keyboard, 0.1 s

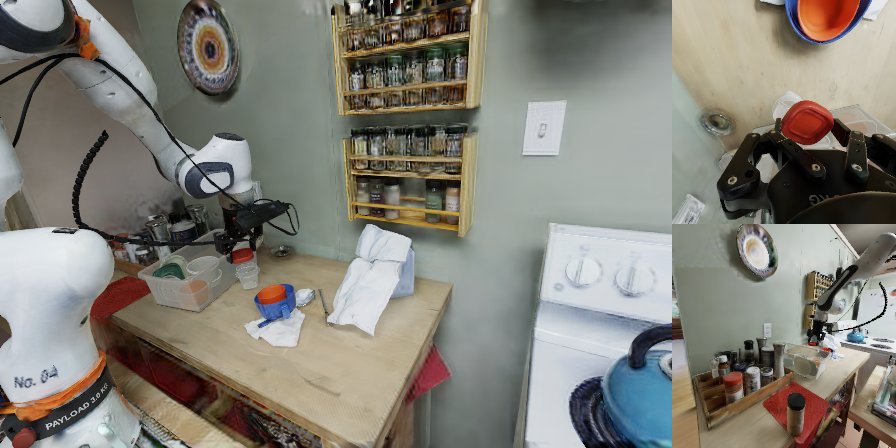R -304 394 849, -16 97 18, -64 4 -77, 74. Camera 519, -3 35 93, 100 8 0

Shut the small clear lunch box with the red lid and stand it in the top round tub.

> a2 f9 w5 x39
